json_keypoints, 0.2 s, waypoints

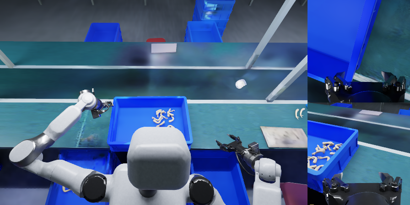R 301 -434 220, 74 33 -58, 41 -91 0, 88. L 546 314 158, 42 -10 -90, -27 94 -23, 88. Camera -95 -22 1165, 57 0 -82, 1 -100 0
{"right": {"points": [211.9, -473.9, 289.3, 279.1, -384.7, 219.8, 323.5, -482.9, 220.3]}, "left": {"points": [496.6, 326.7, 266.3, 532.1, 364.5, 145.4, 560.8, 263.7, 170.3]}}

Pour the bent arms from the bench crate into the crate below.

{"left": {"points": [519.0, 297.8, 261.5, 563.7, 347.4, 148.1, 574.8, 240.6, 157.0]}}
